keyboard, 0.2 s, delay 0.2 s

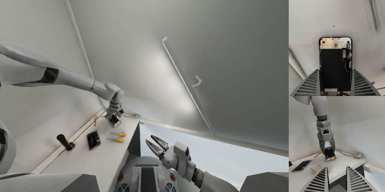R 38 477 291, -70 15 70, 71 17 68, 40. L -288 546 533, -34 91 23, -57 -1 -82, 70. Base. Camera 597, 0 51 86, 100 0 0

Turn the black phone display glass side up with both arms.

R> a35 f7 w20 i6 e4 l6 L> d23 r17 s9 k4 e4 l4 x4
